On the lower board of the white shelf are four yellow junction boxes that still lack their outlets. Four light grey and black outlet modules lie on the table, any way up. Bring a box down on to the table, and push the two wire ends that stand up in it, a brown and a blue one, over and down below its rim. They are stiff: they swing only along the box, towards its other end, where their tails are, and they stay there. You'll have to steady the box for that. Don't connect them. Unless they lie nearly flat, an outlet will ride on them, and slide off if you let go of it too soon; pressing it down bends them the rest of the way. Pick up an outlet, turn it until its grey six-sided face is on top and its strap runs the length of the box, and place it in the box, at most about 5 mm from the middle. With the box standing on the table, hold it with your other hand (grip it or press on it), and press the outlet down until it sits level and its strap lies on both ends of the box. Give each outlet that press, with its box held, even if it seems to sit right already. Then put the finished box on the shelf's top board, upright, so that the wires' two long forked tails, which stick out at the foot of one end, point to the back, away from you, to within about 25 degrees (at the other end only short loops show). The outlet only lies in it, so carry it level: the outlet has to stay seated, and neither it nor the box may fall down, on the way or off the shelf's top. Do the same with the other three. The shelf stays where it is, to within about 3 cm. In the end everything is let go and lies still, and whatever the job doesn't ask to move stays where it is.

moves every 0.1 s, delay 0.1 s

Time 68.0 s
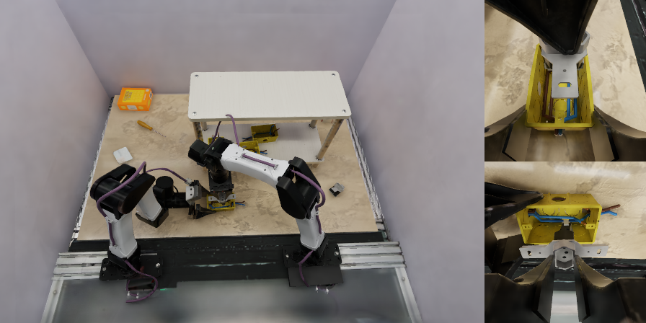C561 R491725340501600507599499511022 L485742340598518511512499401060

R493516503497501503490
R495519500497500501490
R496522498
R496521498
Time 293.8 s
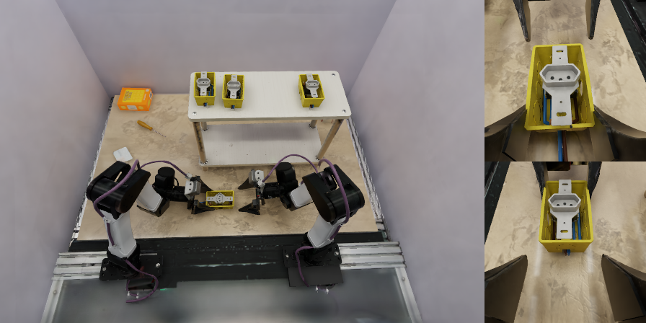C561 R506737342403523494495502600085 L484742342598518500500499400060

R477500507502503503500
R479501510502504503500
R482500512502505503500
R485499514503505502500
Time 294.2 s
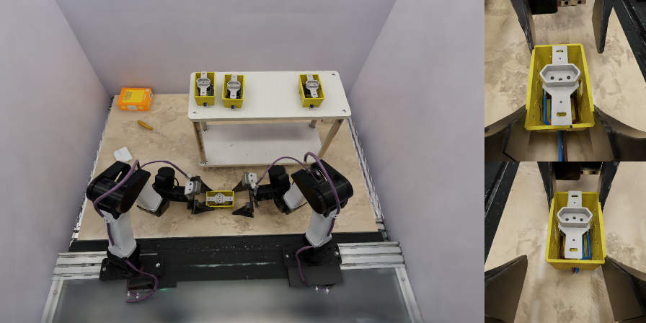C561 R500739339403521491492504600085 L484742342598518500500499400060

R488498514504505502500
R490499514504504502500
R491502513503504502500
R492504513503504502500
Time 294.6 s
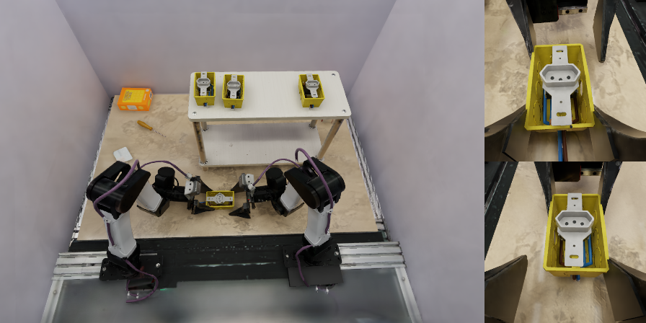C561 R498740339402520492493505600085 L484742342598518500500499400060

R492503512503503502500
R493500513504503502500
R493497513505503501500
R494495514505503501500
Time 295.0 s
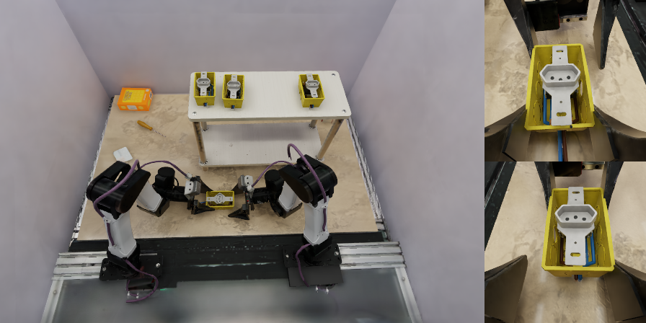C561 R497743338402520492493506600085 L484742342598518500500499400060

R494495514505503501500
R495495514504503501500
R495495513504503501500
R496496512504503501500
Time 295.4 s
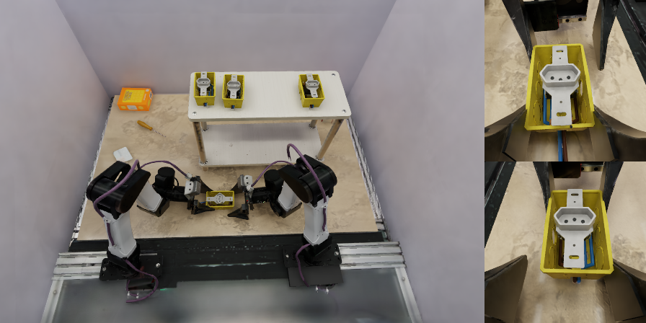C561 R497742339402519492493505600085 L484742342598518500500499400060

R498498508503503500500
R499499505
R499499503
hold
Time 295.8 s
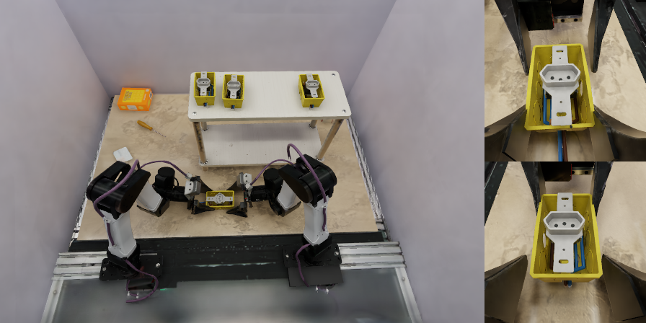C561 R496742341402520495496503600085 L484742342598518500500499400060

hold
hold
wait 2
R500499499501499501495
R500499500500499501495
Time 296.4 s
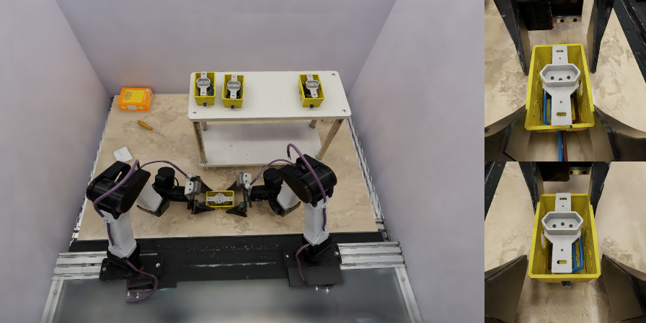C561 R496742342402520496496503600085 L484742342598518500500499400060

R500499499500499501490
R501500499500499500490
R501501498499499500490
R501501498499499500490
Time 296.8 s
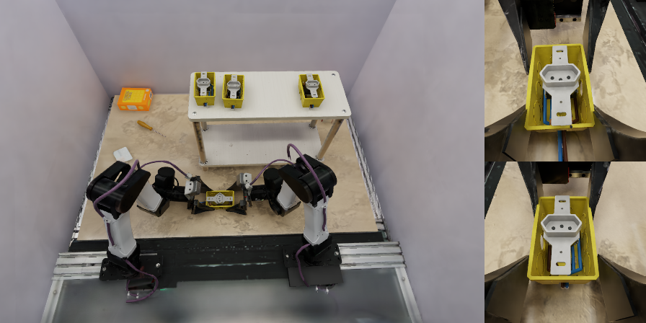C561 R496741342402519496496501600073 L484742342598518500500499400060

R501501498499499500490
R501501498499500500490
R501502499499500500490
R501502499499500500490
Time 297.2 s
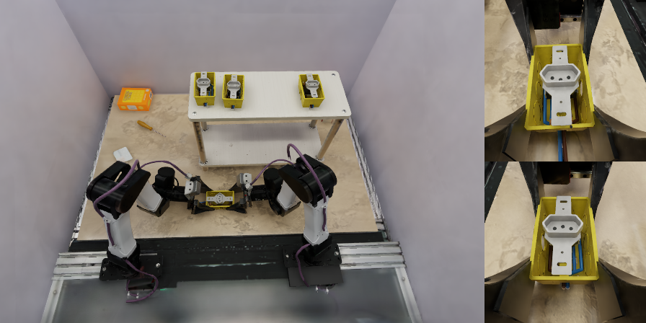C561 R496741342402519495495501600061 L484742342598518500500499400060

R501502499499500500490
R501502499499500500495
R501502499499500500495
R501501499499500499495
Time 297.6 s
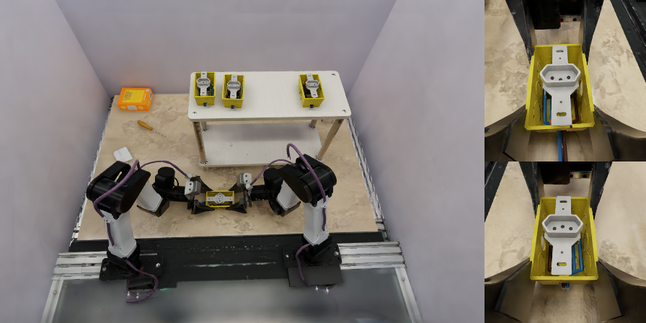C561 R496741342402518495495501600061 L484742342598518500500499400060

R501502499499500499505
R501502499
R501502499
R501502499
R501501499
R501502499
R501501499
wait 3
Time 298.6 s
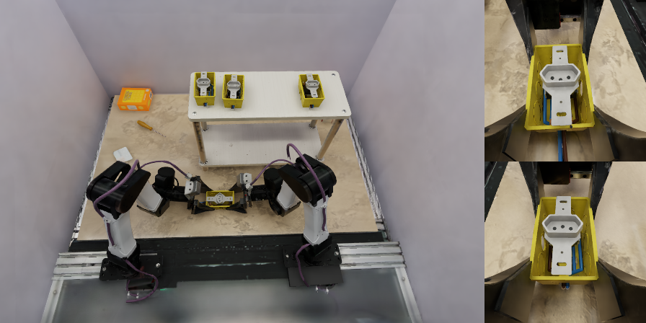C561 R496741342402518495495501600061 L484742342598518500500499400060

hold
hold
hold
R500501499499500500490 L500500500500500500527
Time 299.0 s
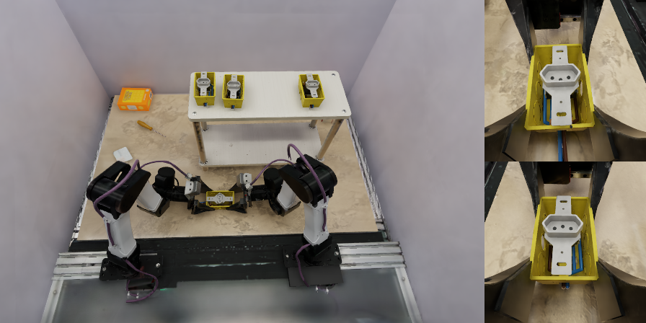C561 R496741342402519495495501600061 L485742342598518500500499400060

L500500500500500500527
L500500500500500500526
hold
hold
